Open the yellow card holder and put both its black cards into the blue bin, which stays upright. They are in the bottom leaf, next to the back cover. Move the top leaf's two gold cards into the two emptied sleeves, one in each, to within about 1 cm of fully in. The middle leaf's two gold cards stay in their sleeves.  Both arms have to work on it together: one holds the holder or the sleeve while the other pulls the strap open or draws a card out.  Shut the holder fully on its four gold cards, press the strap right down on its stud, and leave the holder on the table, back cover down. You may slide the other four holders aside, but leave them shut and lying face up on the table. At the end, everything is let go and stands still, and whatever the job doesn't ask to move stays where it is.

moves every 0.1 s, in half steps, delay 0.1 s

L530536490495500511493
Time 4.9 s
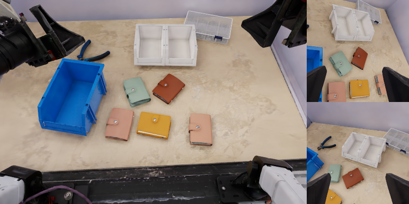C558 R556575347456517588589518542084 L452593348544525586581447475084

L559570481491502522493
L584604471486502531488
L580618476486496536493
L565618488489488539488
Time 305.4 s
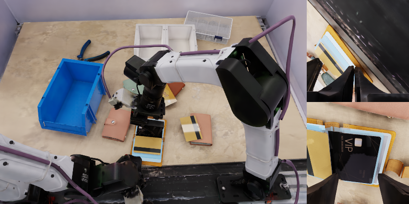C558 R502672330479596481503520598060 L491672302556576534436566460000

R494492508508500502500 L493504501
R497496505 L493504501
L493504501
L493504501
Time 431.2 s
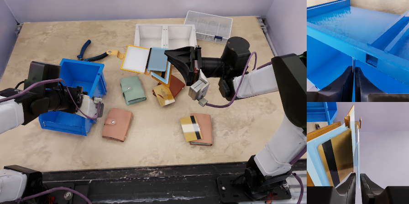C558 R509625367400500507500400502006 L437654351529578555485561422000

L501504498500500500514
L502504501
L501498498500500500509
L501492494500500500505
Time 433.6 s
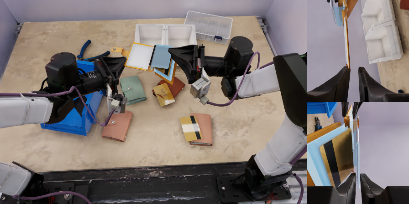C558 R512625370401500512500400502006 L480629364584520550486598486012

R476498477502488501495 L594462461517522480500
R471494474504484502495 L596476453510526485500
R467482472508482502495 L582494450499528493500
R468472475512484504495 L563514460489524499500
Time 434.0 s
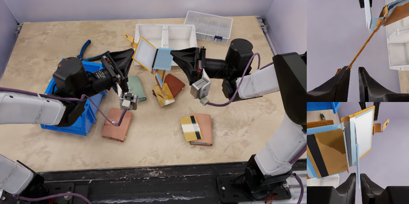C558 R513629370401502514499400508006 L488620364585501553496600504012

R474462480516488504494 L540532475482516504500
R485460486518490505494 L529542483478512507500
R491460491518492505494 L522548491478508509500
R496462495518494505495 L519550494476506508500
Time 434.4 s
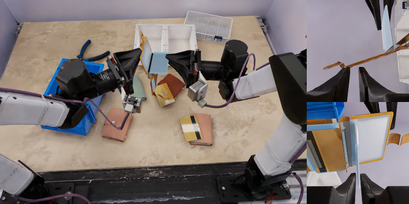C558 R510630368401502510498400509006 L493617361589496546500600508012

R500468500514496503495 L512546499478502507500
R511496510 L503506504493500501500
R512518515490508497495 L498482504
R511520514488508496495 L500478504506498496500
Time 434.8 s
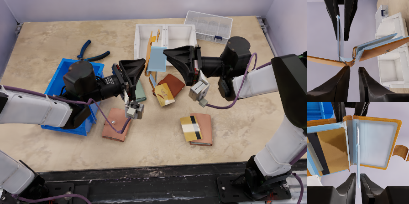C558 R508622365400499504501400497006 L495626360590507544494600495012

R509520514488508496495 L500472504507498495500
R507518513490508497495 L500470504509498496500
R506514510494506499495 L498472504509498496500
R503508508496506500495 L499474502509498496500
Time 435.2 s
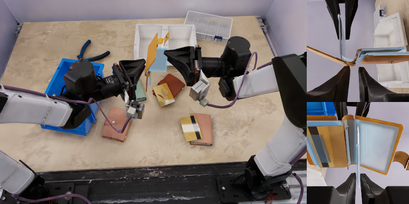C558 R509624366400500505500400500006 L495627360589508544494600494012

R502506505 L497480501506500496500
R501506503 L497486501506500496500
R502506501 L500488500505500498500
R500506500 L500490500
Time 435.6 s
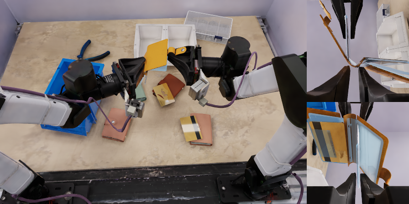C558 R509624367400500507500400500006 L495625360589506545495600496012

R500506500 L500490500
R501506498 L500492500
R501508498 L500492500
R501508498 L501494498
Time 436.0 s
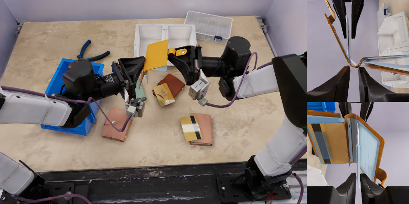C558 R509624367400500507500400500006 L495624360589506545495600497012

R501510498 L501494498
R501510498
R499510497
R498510499
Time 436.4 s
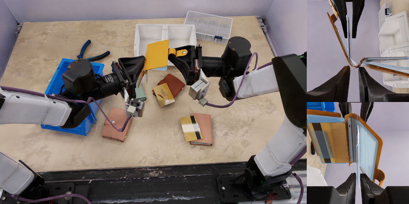C558 R509624367400499507501400500006 L495624360589505545496600497012

R498510499
R498508499
R498508499
R498506499
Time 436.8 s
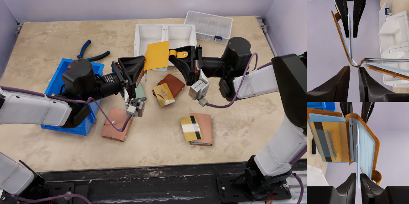C558 R509624367400499508501400500006 L494623361589505545496600498012

R498504499
hold
L501504498
L500504500
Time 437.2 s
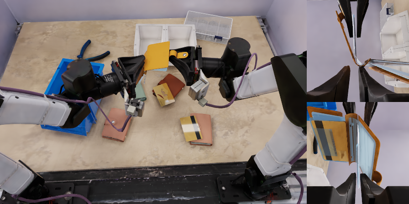C558 R509625367400500508500400502006 L494623360589504545496600499012

L500506500
L500506500
L500506500
L500506500
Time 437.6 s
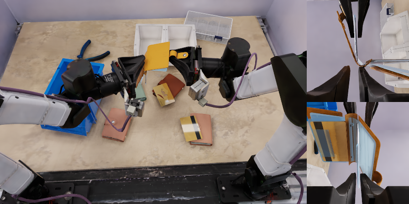C558 R509625367400500508500400502006 L495623360589504545496600499012

L500506500
L500506500
L490502502500500504500
L481500502500500509500
L474498502499500511494
L471500503498500513494
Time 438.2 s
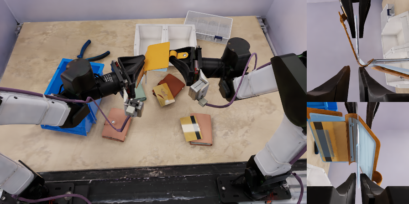C558 R509625367400500508500400503006 L494621360590504544496600500011

R500496500 L471514508494496515500
R500496500 L473526509492496516496
R500496500 L473528509491496518500
R500496500 L472526510492496516500
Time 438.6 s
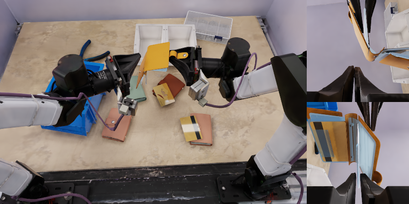C558 R509625367400500508500400503006 L491618359590505542493600503000

R500496500 L475524510493494514500
R500496500 L482524509492494512500
R500496500 L487526507490494511500
L489526508491494509500
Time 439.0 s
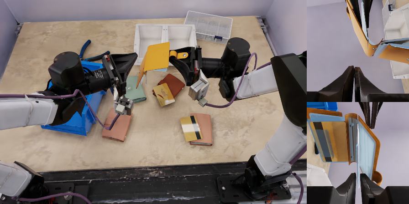C558 R509625367400500508500400503006 L489618360590508542489599504000

R500496500 L489524508492494507500
L488522510492494507500
L488520510493494505500
L491514509494494504500
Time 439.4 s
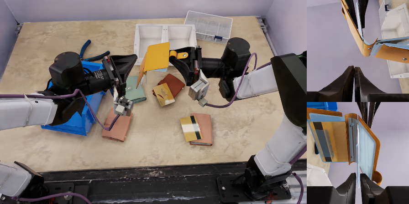C558 R509625367400500508500400503006 L489620360590511543487599502000

L495506506
L498502504
hold
hold
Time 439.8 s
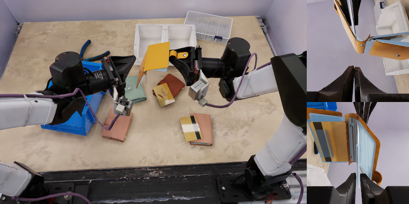C558 R509625367400500508500400502006 L488622361589513544486599499000

hold
L501496498
L501496498
L501496498
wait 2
L470470498501502503500
L436442498502502505500
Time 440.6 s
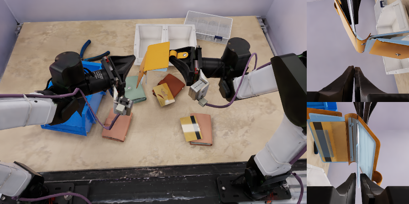C558 R509625367400500508500400502006 L488622361588513545486599500000

L410416496503502508500
L407412488501504512500
R501496498494502490495 L424438477491510518500
R501492498486506479495 L433464473482512522500
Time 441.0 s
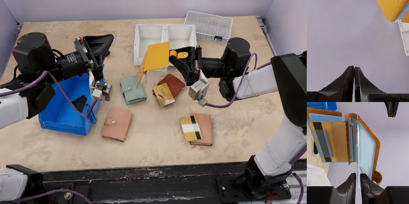C558 R509625367400500508500400502006 L473601362586508550486599508000

R500482496474512459495 L449490476480512521500
R498476495463518445495 L463508476479512519500
R497496487449524433495 L486532479479512514500
R502524479430530421495 L497540483480512508500
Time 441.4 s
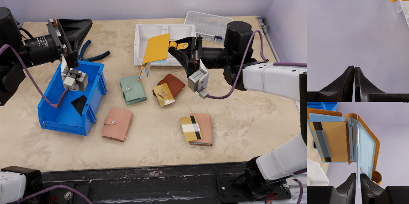C558 R509617369401511513489401505006 L463591361586515549479597508000

R507534468419534413495 L504538488484510505500
R514528460416538410495 L505530491489508503500
R521520450417538408495 L503524495492506503500
R527526447414540409495 L504520497495504502500
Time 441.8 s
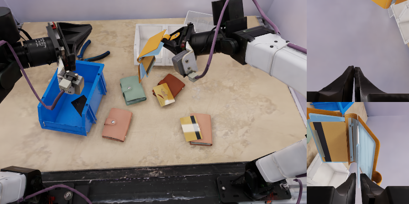C558 R506614369411541519465411530006 L463593359587519546477597503000

R534554450408552426495 L503518499495504502500
R545576451408564442495 L502516501
R547572452414574458495 L501514503
R538542461424580468495 L499508502
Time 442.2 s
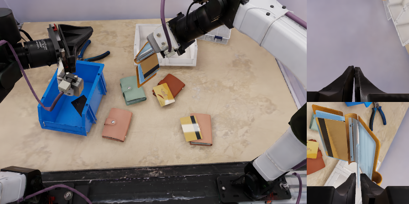C558 R507615366432572516452441565006 L463595359587520544476597502000

R521518472433582477495
R515512476437582479495
R514516473436582481495
R515516472435582478495
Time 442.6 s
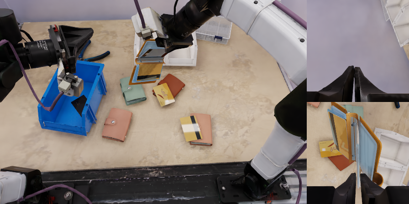C558 R509616364446583516476467591006 L463596359587521544476597501000

R516516470435582482495
R514512469436582485495
R515514467437580499495
R513512471440580512495
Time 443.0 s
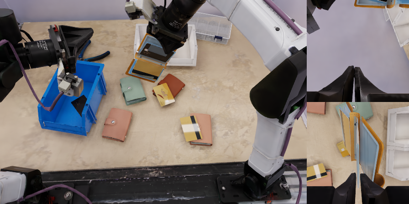C558 R509617363456589512510492599006 L463596359587521544476597501000

R511512474442578522495
R506510480443580532495
R495504484448578536495
R488490485452578541495
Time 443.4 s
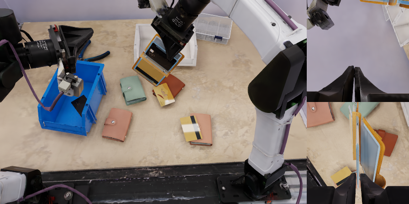C558 R512621361454589506547518587006 L463596359587521544476597501000

R480472490459576544495
R479468494461576545495
R479472496462570552495
R479478498461564559495
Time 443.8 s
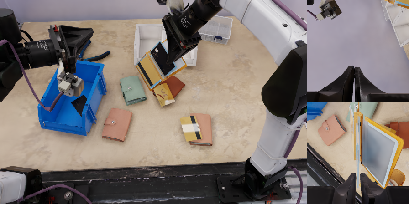C558 R513622360446584508569538562006 L463596359587521544476597501000

R479484502462552570495
R475482510468544580495
R471478512472536589495
R471472512477532594495
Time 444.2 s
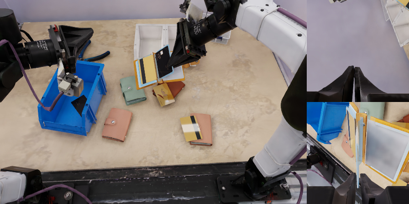C558 R513627359428569513569568524006 L463596359587521544476597501000

R470464514481522598495
R472458515486514601495
R477454515490506603495
R482454513491502605495
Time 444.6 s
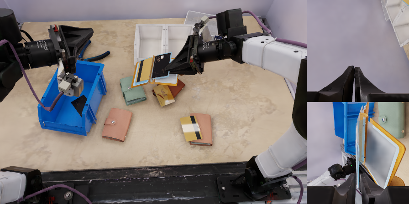C558 R511631360411540521541591501006 L463596359587521544476597501000

R488458505496498586495
R495470497496494565495
R502474487497494550495
R505468482502492535495
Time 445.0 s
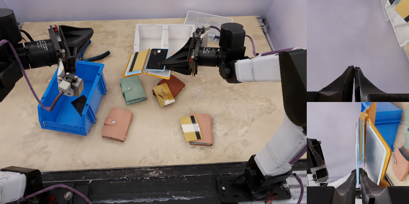C558 R508629363404517524516599497006 L463596359587521544476597501000

R506462485509492522495
R503466490512494513495
R504482493508496506495
R505494494
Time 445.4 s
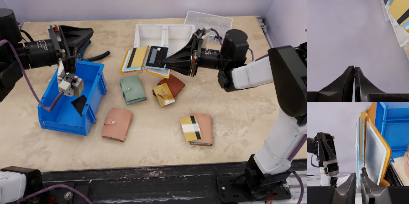C558 R508625362402503522502600497006 L463596359587521544476597501000

R505500496
R505504496
R502504496
R501506498
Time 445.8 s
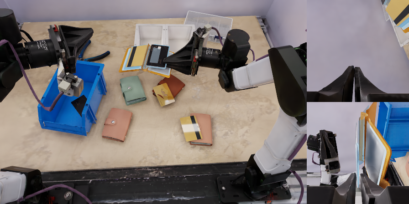C558 R509624361402501521501600499006 L463596359587521544476597501000

R500506500
R499504502
R499504502
R499504502
R499504502
R499504502
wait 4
L523520503500498496514
L544540507499498493506
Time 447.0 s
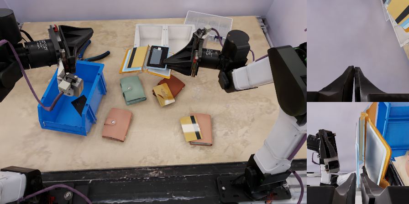C558 R509625361402501521501600499006 L463595359587521544476597501000

L556556509499498493506
L564568510497496492500
L562568520498492490505
L557562520501492489505
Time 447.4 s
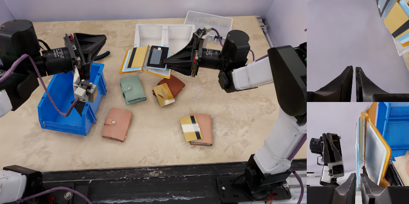C558 R509625361402501521501600499006 L472602358589518542480598501004

L558560518502492487505
L556552518504490488500
L551546515504492488500
L545538512504492488500
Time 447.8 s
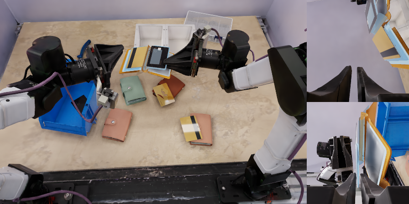C558 R509625361402501521501600498006 L480612360589516543483599499008

L536530509505492487500
L530526502504492488500
L521520499505494491500
L516516499504496493500
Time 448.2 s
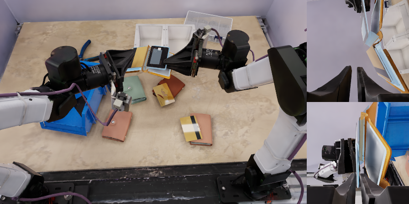C558 R509625361402501521501600498006 L488617361589511544488599499008

L513518500503496495500
L517524497
L517530493497498496500
L517530493
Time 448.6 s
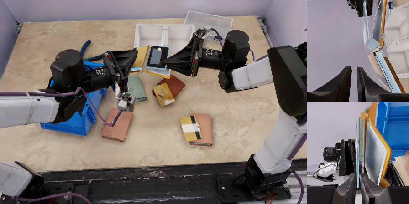C558 R509625361402501521501600498006 L490618362589507545491600501008

L514530494
L514530494
L510524494
L505522494
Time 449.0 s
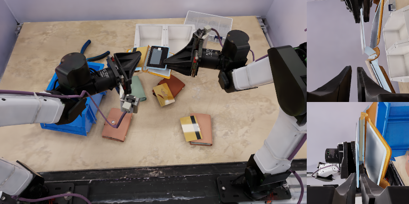C558 R509625361402501521501600498006 L492619361589506545493600501008

L501522494
L501522494
L502524492
L503522495
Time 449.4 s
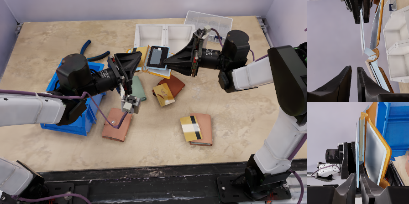C558 R509625361402501521501600498006 L492620361589506545493600501008

L502512496
hold
hold
hold
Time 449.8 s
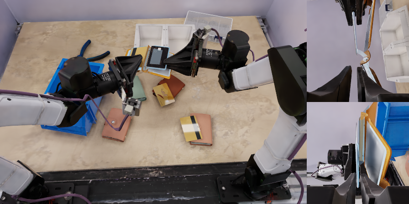C558 R509625361402501521501600498006 L492622361589507546492600500008

hold
L507502504497504496500
L514504507496506494500
L516504508496508494500
L519502507496508495500
R500494500 L520500506495508497500
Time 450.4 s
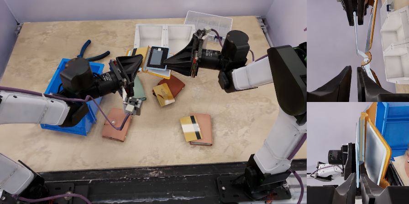C558 R509626361402502521501600498006 L493623362589505546495600500008

R500492500 L522500505495508497500
R500492500 L523500503496506500500
R500494500 L525500499497506501500
R500494500 L525500499497504501500
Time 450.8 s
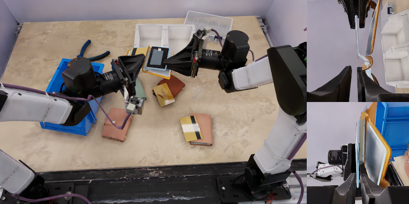C558 R509626361402502521502600497006 L495623362590504544496600499008

R500494500 L519500503
R500494500 L512502506
R502494501 L508502506
R500494500 L508502506
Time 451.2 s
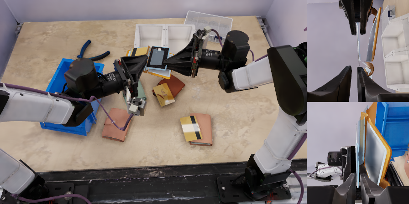C558 R509626361402502521501600498006 L496622361590503544497600499008

R500494500 L508502506
R500494500 L508504506
R500496500 L508504506
L505506503
L502508501
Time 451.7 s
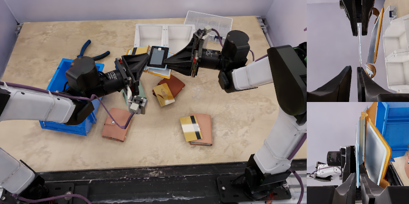C558 R509626361402502521501600498006 L497622362590503543497600500008

L500508500
L501510498
L501508498
L499508497
